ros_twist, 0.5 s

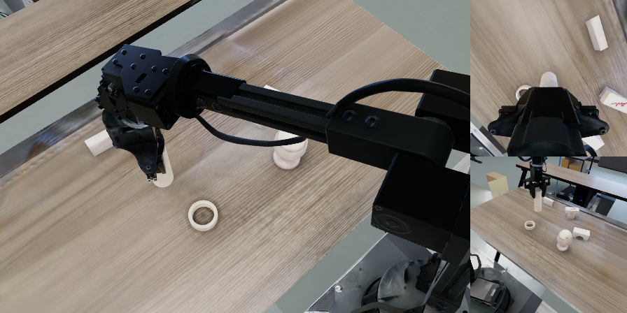R 336 118 118, 3 1 -100, 85 -52 2, 30. Camera 95 192 554, 35 -30 -89, -66 -75 0

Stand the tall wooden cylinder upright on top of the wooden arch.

twist: {linear: {x: 0.016, y: -0.136, z: 0.024}, angular: {x: 0.00, y: -0.01, z: -0.48}}
gripper: {position: 0.000}
